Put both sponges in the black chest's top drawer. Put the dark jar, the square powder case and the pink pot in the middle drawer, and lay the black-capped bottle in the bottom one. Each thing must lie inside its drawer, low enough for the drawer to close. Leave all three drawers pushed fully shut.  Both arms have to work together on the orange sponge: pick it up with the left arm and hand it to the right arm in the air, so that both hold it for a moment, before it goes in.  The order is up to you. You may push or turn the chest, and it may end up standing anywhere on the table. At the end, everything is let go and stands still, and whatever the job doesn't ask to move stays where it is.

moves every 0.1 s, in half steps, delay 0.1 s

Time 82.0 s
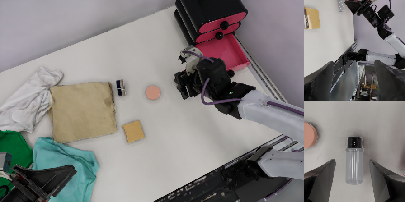C571 R528669329457566562582500557057 L448632252556525579528405511063

hold
hold
R500524504502500501500
R498546508504500502500
R502562505
R512572495499500497500
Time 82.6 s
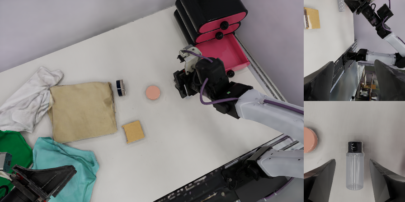C571 R526671331456564563582501557057 L448632252556525579528405511063

R516560490497500496500
R513546493
R513532493
R512526490
R514520489
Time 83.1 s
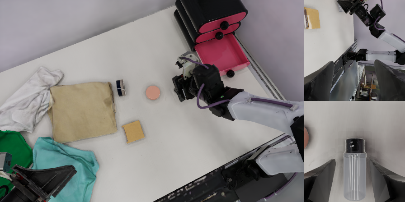C571 R526680330456564563583501556057 L448632252556525579528405511063

R514516489
R515520488496500495500
R516522486494500495500
R514518487494498495500
R510514489496498495500
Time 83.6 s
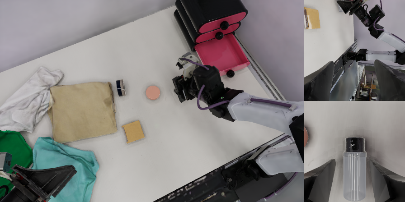C571 R527680330456564563583501556057 L448632252556525579528405511063

R508508493
R507506495
R504504497
R504502497
hold
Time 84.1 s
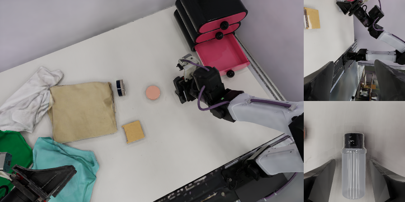C571 R528682329457565562583501556057 L448632252556525579528405511063

hold
hold
hold
R497496501
R496496503
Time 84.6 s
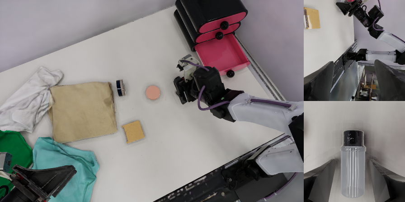C571 R528682329458567561582500557057 L448632252556525579528405511063

R498496504
R498496504
R498496504
R496496503
R496496503
R496496503
R496496503
R496496503502500501465
R498496504502500501465
R496496503502500501475
R496496503502500501489
R496496503502502501488
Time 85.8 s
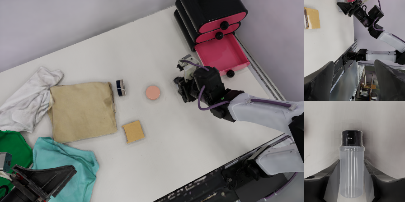C571 R528682329457567561582501557035 L448632252556525579528405511063

R496496503502500501488
R509472505498500499490
R521446506495500497490
R555420533496506498490
R581400562500512500490
R606402583502516501490
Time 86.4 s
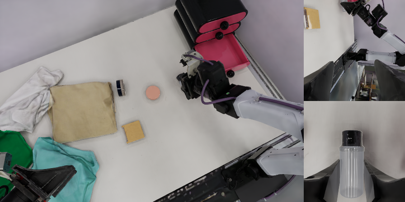C571 R533676332459568561584501555035 L448632252556525579528405511063

R614416585500516500490
R615444583500514500490
R614462585500514500490
R600496576498512499490
R587522567496512500490
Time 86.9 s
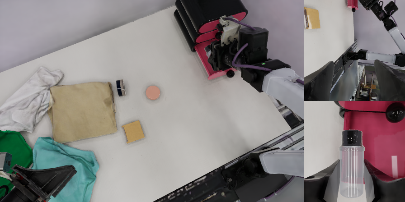C571 R557661352471564571592500538035 L448632252556525579528405511063

R548526538496504500490
R517510520
R494488515505494503490
R490480515507494504490
R490480515507494504490
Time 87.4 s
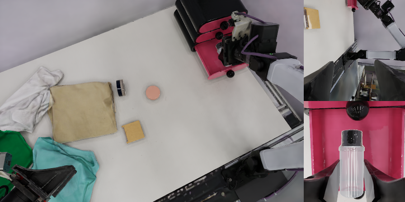C571 R567666357475568569594501533035 L448632252556525579528405511063

R491482513505494503490
R492484512506496501490
R495492506
R496498503
hold
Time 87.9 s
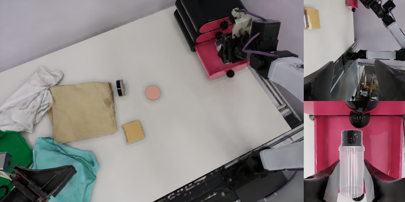C571 R566664358473566570594501535035 L448632252556525579528405511063

hold
R500524509502498501490
R499546515506498501490
R496568516502498501490
R495580511
R495568504
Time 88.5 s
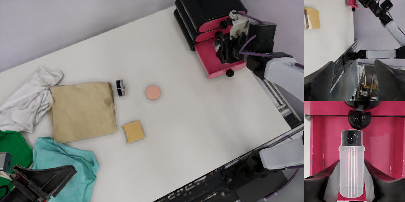C571 R565669361472565571593501536035 L448632252556525579528405511063

R498556495498500499490
R499536488
R501526489
R503522486496500500517
R502524483494500499517
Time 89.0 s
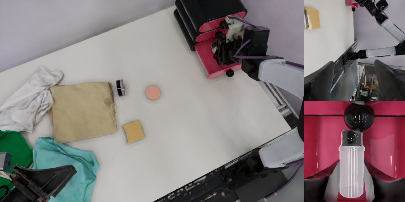C571 R565674363472564572593500536036 L448632252556525579528405511063

R503526481494500499515
R502528479492500498500
R503528477489500499500
R503524481491500500500
R502516487494500499500
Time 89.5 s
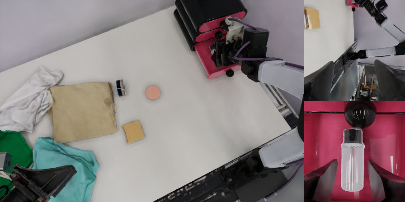C571 R565676362472564572593500536051 L448632252556525579528405511063

R500488482491500500500
R500458478487500498500
R509414464494498499505
R516364463505498503505
R535362441522496505500
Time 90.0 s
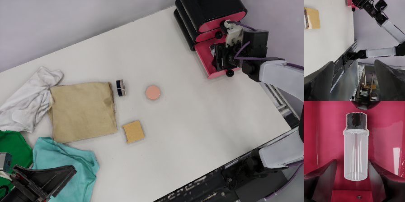C571 R565675356472570566593502537053 L448632252556525579528405511063

R551392418526496507500
R561476403522500505500
R556548400513500502500
R529588439504498502500
R511590479502498501500
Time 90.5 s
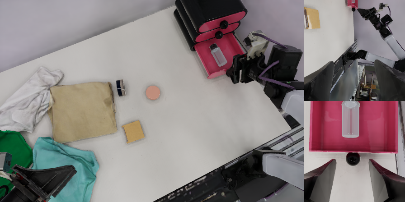C571 R575668339471562573593501535055 L448632252556525579528405511063

R499538515511498501500
R500504527513498500500
R500476527517498502500
R499470524515498501500
R500476518511500501500
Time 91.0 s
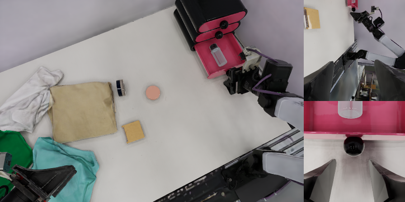C571 R576678337470564571593503536055 L448632252556525579528405511063

R502480514509500500500
R501482512507500499500
R502484510506500501500
R500486509
R501488507
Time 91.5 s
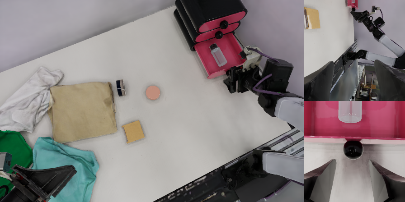C571 R575677338470562573593502537055 L448632252556525579528405511063

R501490507
R502492505
R502494505
R503494504
R501496503
R501496503
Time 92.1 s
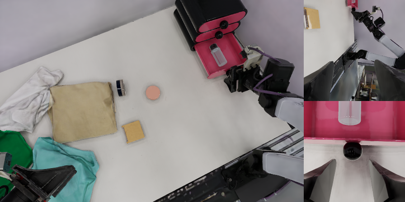C571 R576676338470561574593502537055 L448632252556525579528405511063

hold
hold
hold
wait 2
R493500523500502500500
R485500546502504501500
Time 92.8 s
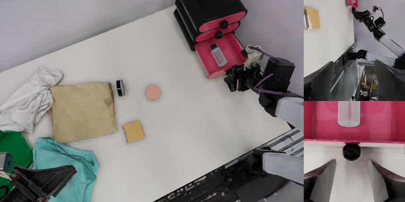C571 R576675339470560574593501537055 L448632252556525579528405511063

R476498569510502503500
R472500578517504506500
R464498587529504510500
R459486607542504515500
R452480619549504518500
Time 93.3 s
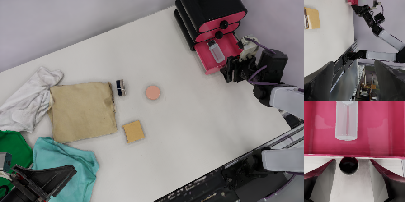C571 R572676350469554578593501537055 L448632252556525579528405511063

R450476623553504520500
R455476610549504518500
R460478596544504516500
R470482572530504511500
R474486554517504506500
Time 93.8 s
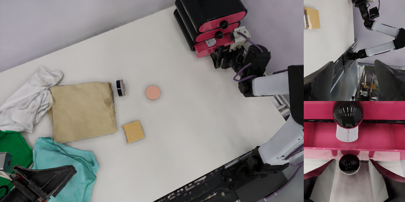C571 R565678369465533588593501537055 L448632252556525579528405511063

R478486543511502505500
R478490538507502504500
R481504524
R484514510
R488516501
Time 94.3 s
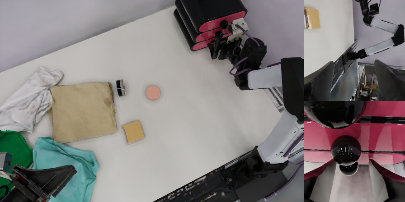C571 R563674377464526590593500537055 L448632252556525579528405511063

R489516499
R488516501
R489514499
R491508500
hold
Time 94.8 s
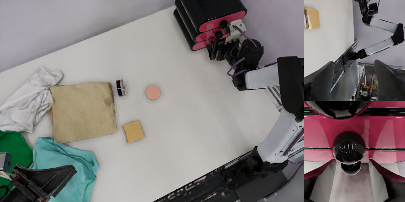C571 R561677377465527590593501536055 L448632252556525579528405511063

hold
hold
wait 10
R511502470495500497500
R521504441488498496500
R522498435473498491500
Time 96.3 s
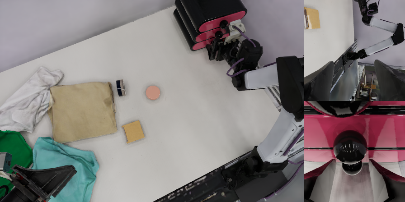C571 R561677377465527590593501536055 L448632252556525579528405511063

R522488439460498486500
R516460465460498486500
R513446480462500487500
R506460496471500490500
R503480504477502493500
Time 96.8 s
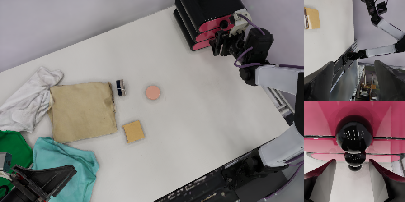C571 R561660376464534587593501538055 L448632252556525579528405511063

R503516504479502494500
R501536503479500494500
R500538500483500494500
R502536496487500495500
R504532488488500494500
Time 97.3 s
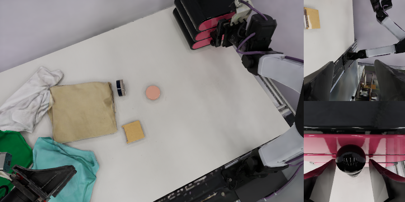C571 R561659379465538586593501537055 L448632252556525579528405511063

R505528487489500495500
R505526487489500495500
R505526487489500495500
R505526487488500496500
R505524489490500497500
R505518491492500498500
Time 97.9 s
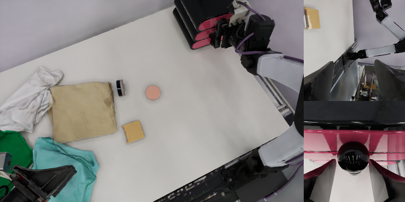C571 R561661378465540585593501537055 L448632252556525579528405511063

R505512496
R504504497
hold
hold
R504498502
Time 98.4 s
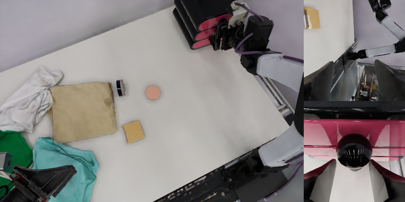C571 R561663377466543583593502538055 L448632252556525579528405511063

R504498502
hold
R502498501502500501465
R499498502502500501465
R499498502502500501474
R497498501502500501492
R497498501502500501492
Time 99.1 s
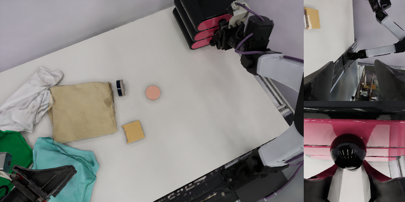C571 R561663377466543584593501537030 L448632252556525579528405511063

R499498502502500501491
R508498480498500499490
R519498458496502498490
R528500429492500498490
R534502403487498495490
R539502389485498494490
R540502386483498494490
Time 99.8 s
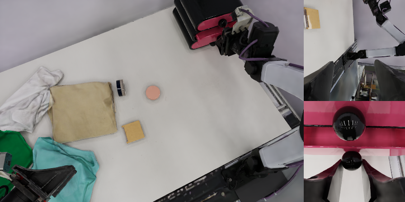C571 R564663369467545583593501537030 L448632252556525579528405511063

R540502386483498494490
R540500388483498494490
R536498399488498494490
R532498411489498495490
R527494430495498497490
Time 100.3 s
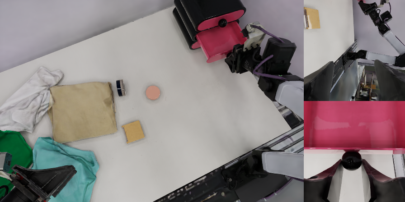C571 R571663350469553578593502536030 L448632252556525579528405511063

R522492448
R515492467
R508492480
R505492487
R503492490
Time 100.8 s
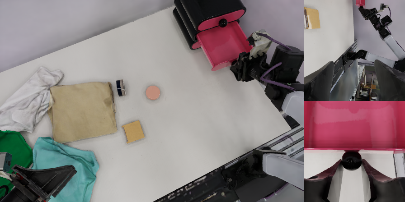C571 R575663343469556577593502536030 L448632252556525579528405511063

R503490490504500500529
R503490490504500500529
R500492491503500499524
R499504493
R499516493
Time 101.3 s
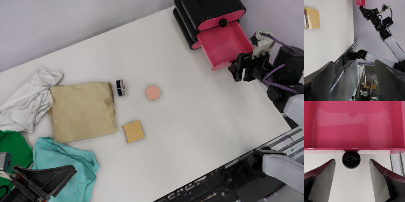C571 R575660343469553579593501536057 L448632252556525579528405511063

R499518493
R498514495
R506486480493502501500
R514458464488504501500
R482446448489510499526
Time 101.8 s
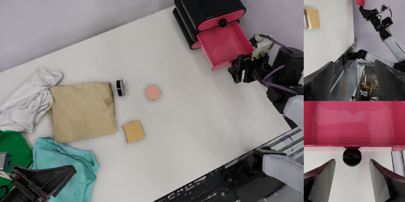C571 R576662340470557577593502535057 L448632252556525579528405511063

R450430445495514497526
R406454438497514496520
R384486429492518498500
R383510426489522499500
R389528423487526498500
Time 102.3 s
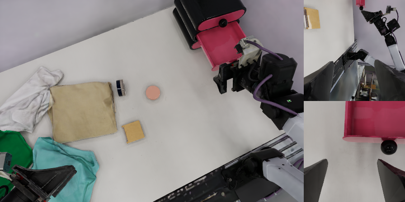C571 R558653329467557575592500540083 L448632252556525579528405511063

R394536421486530497500
R395536424487530498500
R393536427488530496500
R387518435492530498500
R377500442496528503500
